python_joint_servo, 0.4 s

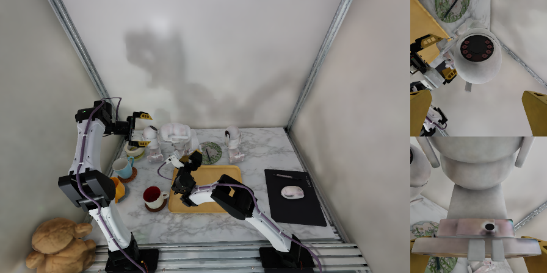R joints 62 141 90 81 76 -76, 401 72 191, 95 -29 11, -28 -62 74, 88. L joints 13 112 125 -85 59 -59, 413 246 338, 34 -81 -48, 72 -11 69, 92. Camera -116 -2 841, 69 1 -72, -1 -100 -2
right.servo_j([1.079, 2.469, 1.564, 1.408, 1.325, -1.326])
right.gripper.move(0.088)
left.servo_j([0.235, 1.946, 2.185, -1.482, 1.035, -1.027])
left.gripper.move(0.092)

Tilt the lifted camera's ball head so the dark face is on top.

right.servo_j([1.088, 2.455, 1.581, 1.413, 1.280, -1.329])
right.gripper.move(0.046)
left.servo_j([0.228, 1.956, 2.163, -1.479, 1.086, -1.037])
left.gripper.move(0.093)
